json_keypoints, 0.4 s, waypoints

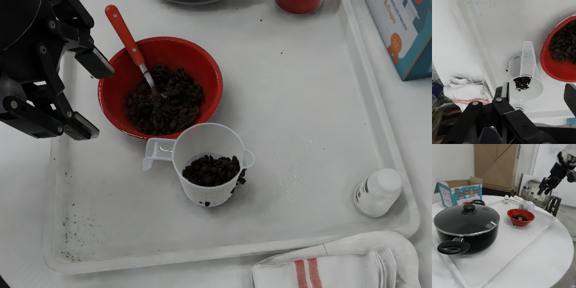R 542 -159 185, 39 -3 -92, 6 100 -1, 66. Camera 665 -385 551, -1 45 -89, 100 4 1
{"arm": {"points": [495.6, -155.9, 296.0, 539.5, -201.8, 185.6, 544.3, -116.4, 185.1]}}

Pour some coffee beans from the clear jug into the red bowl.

{"arm": {"points": [497.3, -155.1, 294.8, 541.2, -200.2, 184.2, 545.9, -115.4, 184.1]}}
